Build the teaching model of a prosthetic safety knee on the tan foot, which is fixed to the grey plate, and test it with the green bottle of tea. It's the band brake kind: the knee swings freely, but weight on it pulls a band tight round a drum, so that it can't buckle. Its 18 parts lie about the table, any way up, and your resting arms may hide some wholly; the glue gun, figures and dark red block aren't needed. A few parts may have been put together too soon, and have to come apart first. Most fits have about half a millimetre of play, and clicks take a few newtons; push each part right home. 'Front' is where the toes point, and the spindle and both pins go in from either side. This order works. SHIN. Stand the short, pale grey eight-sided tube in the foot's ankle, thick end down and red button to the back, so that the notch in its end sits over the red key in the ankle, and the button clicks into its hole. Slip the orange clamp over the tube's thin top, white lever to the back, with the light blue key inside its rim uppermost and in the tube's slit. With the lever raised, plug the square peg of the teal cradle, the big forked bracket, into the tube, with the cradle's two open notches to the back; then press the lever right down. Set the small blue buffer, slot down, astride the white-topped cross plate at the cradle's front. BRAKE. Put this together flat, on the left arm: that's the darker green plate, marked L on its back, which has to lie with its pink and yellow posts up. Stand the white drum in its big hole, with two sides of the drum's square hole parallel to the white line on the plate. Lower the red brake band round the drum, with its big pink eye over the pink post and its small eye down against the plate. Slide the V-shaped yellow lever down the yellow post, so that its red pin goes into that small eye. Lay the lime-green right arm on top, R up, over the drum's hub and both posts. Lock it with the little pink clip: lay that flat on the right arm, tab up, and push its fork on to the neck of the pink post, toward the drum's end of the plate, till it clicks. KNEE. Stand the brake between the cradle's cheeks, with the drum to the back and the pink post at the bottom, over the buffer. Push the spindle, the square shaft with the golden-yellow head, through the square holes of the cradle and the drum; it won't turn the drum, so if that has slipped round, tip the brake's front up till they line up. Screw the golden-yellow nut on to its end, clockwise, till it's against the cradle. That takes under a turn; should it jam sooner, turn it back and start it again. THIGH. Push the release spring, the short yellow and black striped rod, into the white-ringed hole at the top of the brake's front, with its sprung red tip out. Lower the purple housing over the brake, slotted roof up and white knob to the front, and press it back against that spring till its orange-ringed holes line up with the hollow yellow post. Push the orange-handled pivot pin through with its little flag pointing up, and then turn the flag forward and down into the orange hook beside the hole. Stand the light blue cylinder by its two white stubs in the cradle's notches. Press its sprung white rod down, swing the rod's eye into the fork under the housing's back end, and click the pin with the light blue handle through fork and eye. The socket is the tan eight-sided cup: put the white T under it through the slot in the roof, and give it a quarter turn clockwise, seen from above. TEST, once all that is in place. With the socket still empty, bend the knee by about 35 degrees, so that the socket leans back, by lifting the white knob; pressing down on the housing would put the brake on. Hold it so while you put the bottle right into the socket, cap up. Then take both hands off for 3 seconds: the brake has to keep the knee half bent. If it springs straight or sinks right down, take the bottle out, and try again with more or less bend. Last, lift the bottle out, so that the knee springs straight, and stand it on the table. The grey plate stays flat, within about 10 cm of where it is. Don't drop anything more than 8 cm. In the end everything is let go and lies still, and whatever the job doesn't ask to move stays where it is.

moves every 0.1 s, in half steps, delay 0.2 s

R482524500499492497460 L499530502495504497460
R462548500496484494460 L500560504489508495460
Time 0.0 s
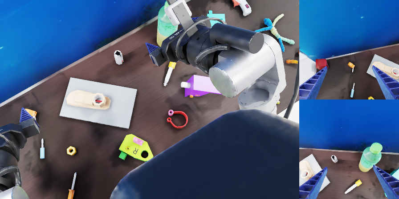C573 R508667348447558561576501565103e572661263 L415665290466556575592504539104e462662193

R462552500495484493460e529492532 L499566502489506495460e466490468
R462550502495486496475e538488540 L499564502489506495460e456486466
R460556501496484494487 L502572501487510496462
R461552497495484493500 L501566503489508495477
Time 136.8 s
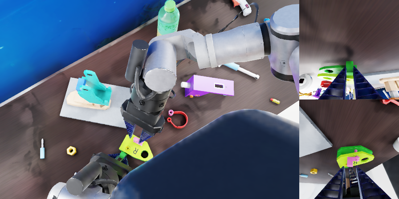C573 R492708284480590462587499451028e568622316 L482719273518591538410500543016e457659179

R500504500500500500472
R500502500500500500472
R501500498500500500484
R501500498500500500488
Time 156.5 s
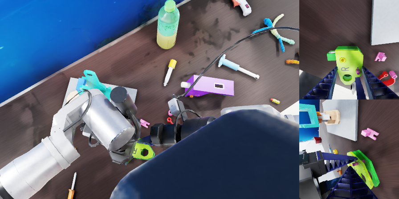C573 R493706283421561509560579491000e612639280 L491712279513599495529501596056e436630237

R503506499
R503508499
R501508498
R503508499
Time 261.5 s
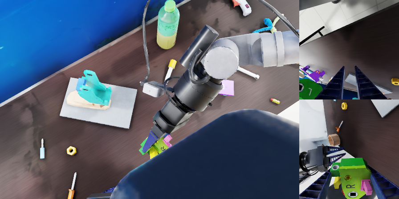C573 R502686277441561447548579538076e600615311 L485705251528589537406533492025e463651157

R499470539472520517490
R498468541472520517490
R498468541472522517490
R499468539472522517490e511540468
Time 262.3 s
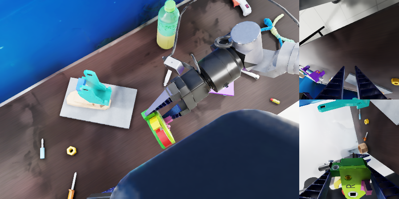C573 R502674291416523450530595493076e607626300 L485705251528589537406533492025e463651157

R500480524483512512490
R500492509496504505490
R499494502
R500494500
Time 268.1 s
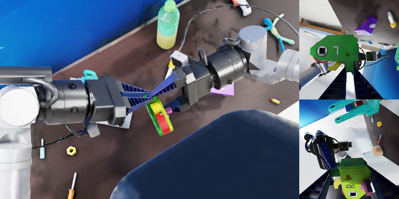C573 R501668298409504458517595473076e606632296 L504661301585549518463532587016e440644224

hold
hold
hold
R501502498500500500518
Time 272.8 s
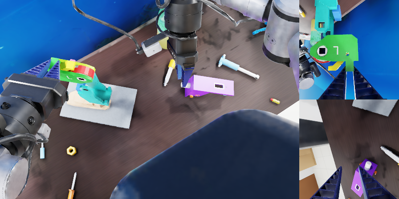C573 R523691322500582442474556579039e563610320 L449649317514556582401500517016e432647203

R495516520527468500500
R496514522524470500500
R496516522524470500500
R493516523527470500500
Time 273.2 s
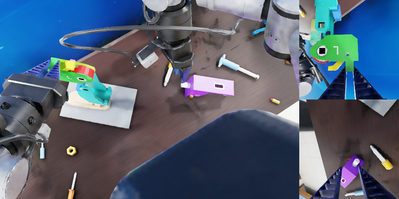C573 R523694326512591460456541580039e562608320 L449649317514556582401500517016e432647203

R494516522525470499500
R495514520524470500500
R495516520524470500500
R497516521525468499500
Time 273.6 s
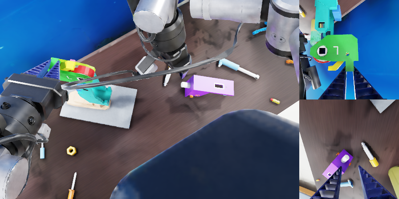C573 R522698331519596481439527575039e562607320 L449649317514556582401500517016e432647203

R494516522525468499500
R493516519524470500500
R493516519524470500500
R495516520524470500500
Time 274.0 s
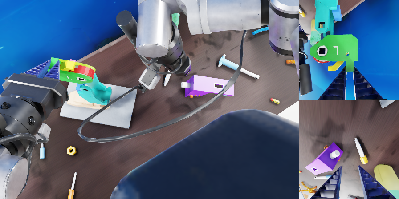C573 R521702336521598503424514563039e562606320 L449649317514556582401500517016e432647203

R497516521524470500500
R498518519525470499500
R499520517523472498500
R497514505512484499500
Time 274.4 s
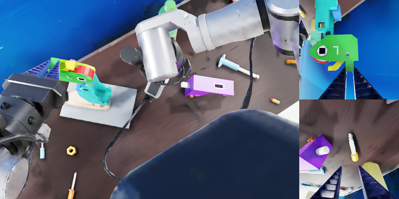C573 R520705342518595526411504546039e562607320 L449649317514556582401500517016e432647203

R502514501504492500500
R499514506504496502500
R503518504502496501500e494500499
R500514504503496499500e491498500
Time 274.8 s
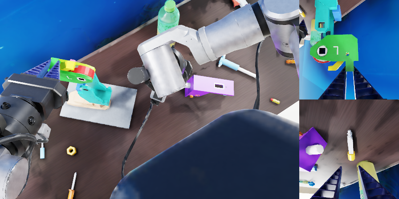C573 R519707344515592536407501536039e562608320 L449649317514556582401500517016e432647203

R499510506
R497510505504498502500
R499510506504496502500
R501512503
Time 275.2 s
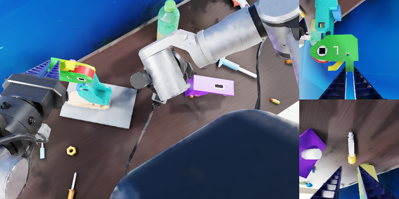C573 R520710345514591538406500534039e561609320 L449649317514556582401500517016e432647203

R499506502
hold
hold
hold
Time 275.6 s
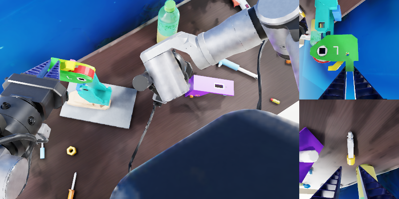C573 R520712346513591539406499533039e562610320 L449649317514556582401500517016e432647203

L502502501498502499490
L504504502498504499490
L501504503
L499506502
L499506502
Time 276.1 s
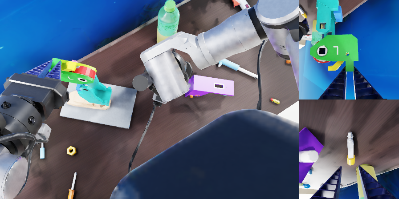C573 R520712346513591539406499533039e562610320 L450649317515556581402500518016e432647203

L498508499
L498508499
L500510500
L499508502
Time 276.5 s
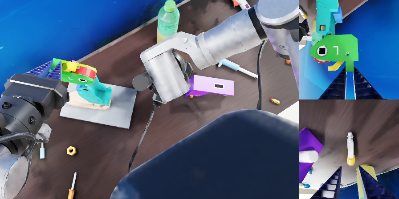C573 R520712346513591539406499533039e562610320 L450650318515556581402500518016e432647203

L499508502
L500510500
L500514500
L500512500
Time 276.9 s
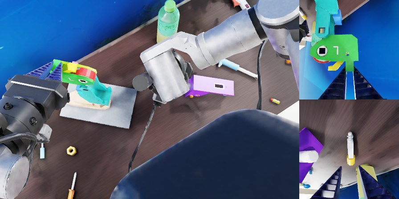C573 R520712346513591539406499533039e562610320 L450652318515556581402500518016e433648202

L499510502
L500508500
L500508500
L500508500
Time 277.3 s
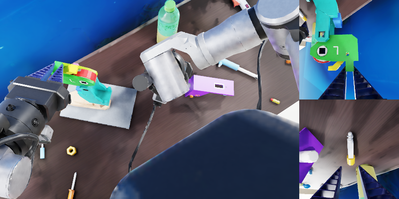C573 R520712346513591539406499533039e562610320 L450654318515556581402500518016e433648201

L499508502
L499508502
L500510500
L500514500
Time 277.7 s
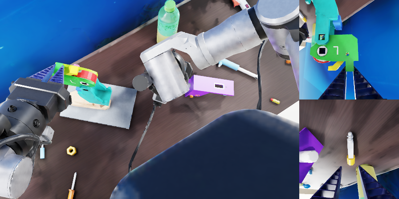C573 R520712346513591539406499533039e562610320 L450656318515556581402500518016e434649200

L500512500
L500512500
L502512501
L500514500
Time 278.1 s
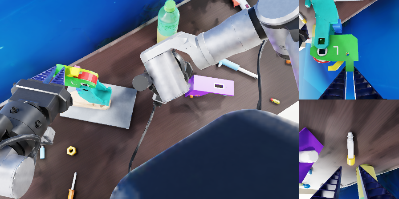C573 R520712346513591539406499533039e562610320 L450658317515556581402500518016e435650199

L499512502
L499514502
L500512500
L500510500
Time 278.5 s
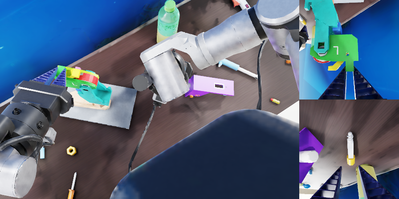C573 R520712346513591539405499533039e562610320 L450660318515556581402500518016e436650199

L500508500
L500506500
L500504500
hold
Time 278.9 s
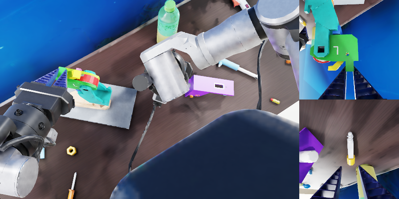C573 R520712346513591539405499533039e562610320 L450662317515556581402500518016e436651198

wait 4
R501512507
R502522514
R505524513
R503512508
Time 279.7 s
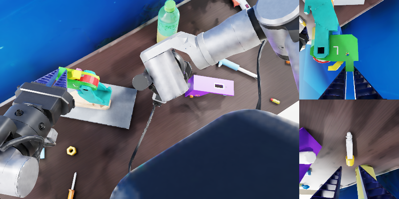C573 R519713346513591539405499532039e561611319 L450662317515556581402500518016e436651198

R502510505
R502512505
R505514504
R505512504
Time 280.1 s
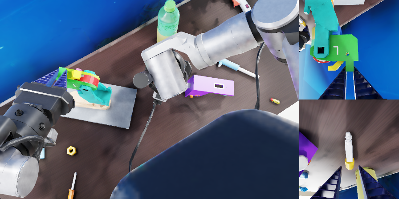C573 R520716348513591539405499533039e561612319 L450662317515556581402500518016e436651198

R502512505
R502512505
R503510504
R504506502500500500461
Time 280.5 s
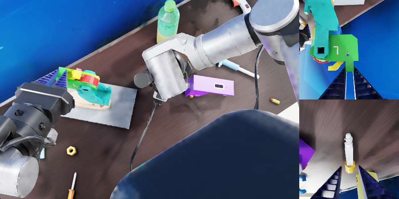C573 R520718349513591539405499533039e560614318 L450662317515556581402500518016e436651198

R500502500500500500461
R500500500500500500475
R502500501500500500481
R503500499500500500481
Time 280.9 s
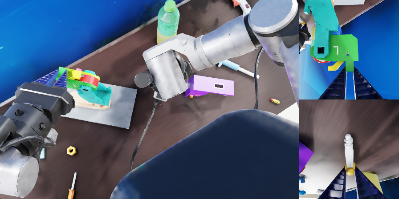C573 R520719350513591539405499533019e560614318 L450662317515556581402500518016e436651198

R501500498500500500481
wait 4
R500476500
R497454501501500503490
R479446501504498515490
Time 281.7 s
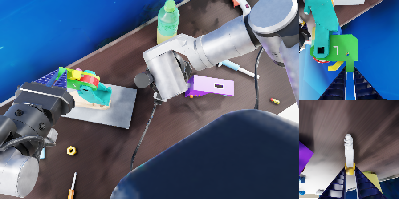C573 R520719349513591539405499532019e560614318 L450662317515556581402500518016e436651198

R469452496505496522490
R461458493505494531490
R452460493507494537490
R454464489507496537490
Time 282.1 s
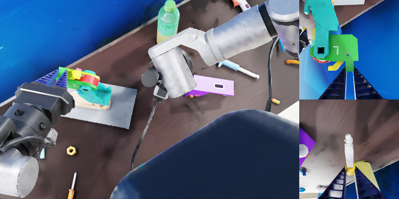C573 R518711349506591541406491532019e566609320 L450662317515556581402500518016e436651198

R452466488506494538490
R454464489508494539490
R459466489507494537490
R455466487506494538490
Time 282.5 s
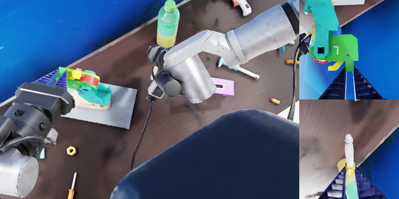C573 R508702348476585547412461526019e576607320 L450662317515556581402500518016e436651198

R455464492508496539490
R457466488507496537490
R459466489507494537490
R458464491507494537490
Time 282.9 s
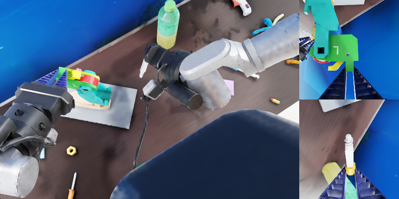C573 R498694347452572551426436520019e585609318 L450662317515556581402500518016e436651198

R460466492507496537490
R457466493507496537490
R460468492507496537490
R459466494507496537490e514554471
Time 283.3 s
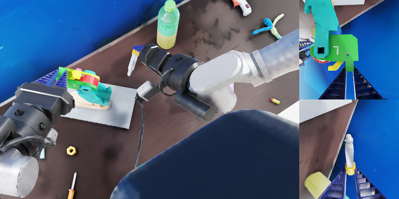C573 R489686345433553552445418513019e590615315 L450662317515556581402500518016e436651198

R459468494507496537490e508556469
R460468496508496539490
R460468496509496537490
R460470496506498534490
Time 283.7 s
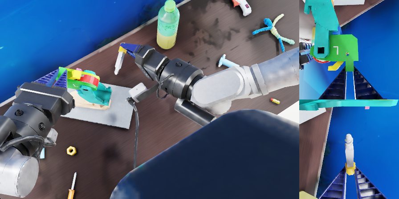C573 R480678343420529552470405506019e592625309 L450662317515556581402500518016e436651198

R457468497506496534490
R465480499505498522490
R478494505503502508490
R481494502502500505490
